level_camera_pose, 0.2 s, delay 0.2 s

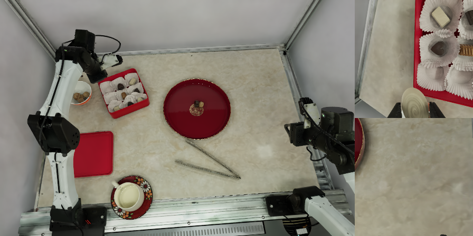R 398 720 280, -10 78 62, 99 1 15, 44. L -316 784 542, 2 93 38, 44 33 -84, 27. Camera 927, 0 92 40, 100 0 0
R599680320490578562599501515044 L421696385502593538544533416027

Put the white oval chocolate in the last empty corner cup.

L420713385501597523543521412023
